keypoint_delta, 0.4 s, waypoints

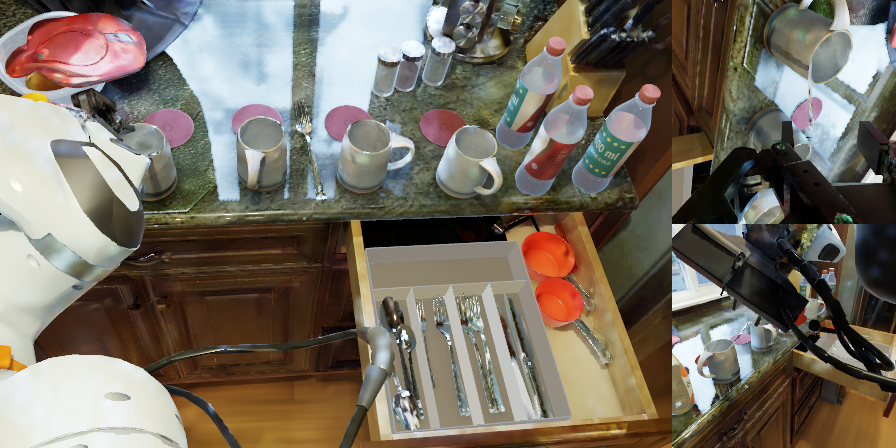R -200 657 517, 14 77 62, -35 -55 76, 52. Camera 1091, 8 84 54, 100 -9 0

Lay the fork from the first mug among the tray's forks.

R509553546495496506498500498
